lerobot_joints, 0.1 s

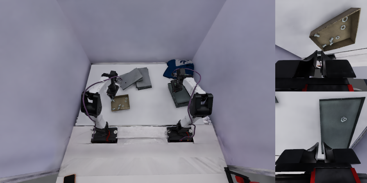R joints 0 95 71 -49 -3 -9, 331 -297 101, 29 5 -96, 17 -98 0, 18. L joints -12 99 77 -67 -1 8, 274 253 102, 0 1 -100, -34 -94 -1, 15. Camera -167 40 969, 50 -1 -87, -1 -100 0
{"right_j1.pos": 0.4, "right_j2.pos": 94.6, "right_j3.pos": 71.0, "right_j4.pos": -48.8, "right_j5.pos": -2.6, "right_j6.pos": -8.6, "right_grip.pos": 20, "left_j1.pos": -12.5, "left_j2.pos": 99.2, "left_j3.pos": 76.5, "left_j4.pos": -67.0, "left_j5.pos": -1.0, "left_j6.pos": 7.6, "left_grip.pos": 17}

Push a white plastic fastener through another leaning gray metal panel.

{"right_j1.pos": 4.5, "right_j2.pos": 92.5, "right_j3.pos": 69.2, "right_j4.pos": -45.3, "right_j5.pos": -1.2, "right_j6.pos": 0.3, "right_grip.pos": 20, "left_j1.pos": -12.5, "left_j2.pos": 99.2, "left_j3.pos": 76.5, "left_j4.pos": -67.0, "left_j5.pos": -0.9, "left_j6.pos": 7.6, "left_grip.pos": 0}
